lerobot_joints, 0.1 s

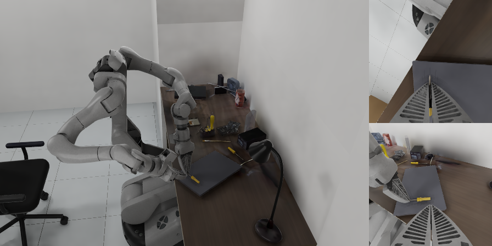R joints -150 -24 66 -141 32 -38 55, 287 -401 141, 66 35 -67, 47 -88 0, 0. L joints 17 -3 86 -84 52 -55 -58, 317 -272 47, 5 -35 -94, 83 53 -16, 2. Camera 122 -1543 1239, 12 82 -56, 99 -14 0
{"right_j1.pos": -150.0, "right_j2.pos": -23.8, "right_j3.pos": 65.9, "right_j4.pos": -141.1, "right_j5.pos": 31.9, "right_j6.pos": -37.8, "right_j7.pos": 54.5, "right_grip.pos": 0, "left_j1.pos": 17.0, "left_j2.pos": -3.3, "left_j3.pos": 85.7, "left_j4.pos": -84.3, "left_j5.pos": 51.7, "left_j6.pos": -55.0, "left_j7.pos": -58.3, "left_grip.pos": 2}

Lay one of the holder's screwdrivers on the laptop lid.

{"right_j1.pos": -150.0, "right_j2.pos": -23.8, "right_j3.pos": 65.9, "right_j4.pos": -141.1, "right_j5.pos": 31.9, "right_j6.pos": -37.8, "right_j7.pos": 54.5, "right_grip.pos": 0, "left_j1.pos": 17.0, "left_j2.pos": -3.2, "left_j3.pos": 85.8, "left_j4.pos": -84.6, "left_j5.pos": 52.3, "left_j6.pos": -54.8, "left_j7.pos": -58.4, "left_grip.pos": 0}
